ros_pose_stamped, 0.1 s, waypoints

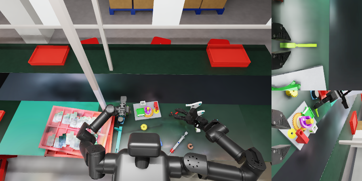R 422 -267 183, 54 65 -53, 77 -64 0, 38. L 481 139 20, 25 -2 -97, 0 -100 2, 24. Camera -89 12 1319, 53 3 -85, 3 -100 -2
right_pose: {position: {x: 0.4221, y: -0.2666, z: 0.1831}, orientation: {x: -0.791, y: -0.372, z: -0.440, w: 0.206}}
right_gripper: {position: 0.0378}
left_pose: {position: {x: 0.4807, y: 0.1385, z: 0.0203}, orientation: {x: 0.992, y: -0.001, z: 0.126, w: 0.008}}
left_gripper: {position: 0.0241}

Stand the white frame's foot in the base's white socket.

right_pose: {position: {x: 0.4186, y: -0.2882, z: 0.1755}, orientation: {x: -0.817, y: -0.340, z: -0.426, w: 0.192}}
right_gripper: {position: 0.0387}
left_pose: {position: {x: 0.4753, y: 0.1398, z: 0.0413}, orientation: {x: 0.992, y: -0.001, z: 0.128, w: 0.011}}
left_gripper: {position: 0.0249}
